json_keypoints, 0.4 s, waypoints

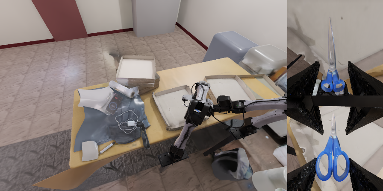R 236 -35 108, 48 62 -62, 79 -61 0, 62. L 284 25 116, 0 1 -100, 79 -61 -1, 59. Camera -122 567 950, 60 -18 -78, -30 -95 0
{"right": {"points": [178.9, -109.5, 183.1, 203.9, -10.4, 108.2, 268.3, -60.3, 108.0]}, "left": {"points": [284.3, 24.0, 236.0, 315.1, 0.5, 115.7, 252.4, 49.1, 116.3]}}

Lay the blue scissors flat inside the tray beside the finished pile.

{"right": {"points": [164.0, -156.4, 183.9, 205.1, -70.4, 108.2, 237.4, -95.7, 108.1]}, "left": {"points": [292.6, 53.1, 266.0, 324.4, 29.3, 145.9, 261.0, 77.6, 146.0]}}
